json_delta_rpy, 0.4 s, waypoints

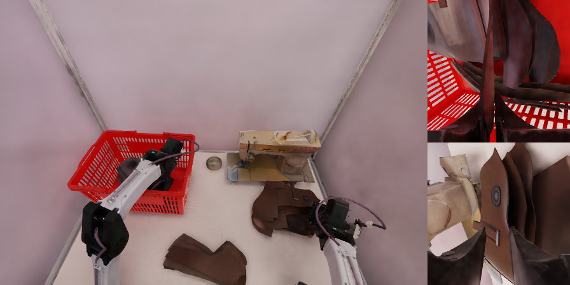R 300 -433 129, 63 -42 -66, -63 23 -75, 25. L 453 205 168, 55 30 -78, -32 -79 -53, 2. Camera -68 -22 878, 71 -2 -71, -3 -100 0

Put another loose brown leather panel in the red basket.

{"right": {"position": {"x": -2.9, "y": -3.1, "z": -11.1}, "rotation": {"roll": -0.6, "pitch": 1.7, "yaw": -0.5}, "grip": 0.30}, "left": {"position": {"x": 1.7, "y": 5.0, "z": -7.5}, "rotation": {"roll": 1.2, "pitch": 0.6, "yaw": 0.6}, "grip": 0.00}}
